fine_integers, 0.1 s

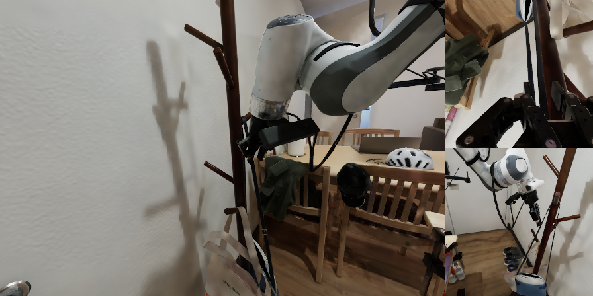R 589 38 313, 38 -32 -86, 52 85 -9, 33. Camera 358 470 477, 63 -74 -24, -78 -62 -9
58926,3793,31317,6877,25585,-3044,3251

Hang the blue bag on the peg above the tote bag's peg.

59628,3637,30736,6735,25601,-2734,8
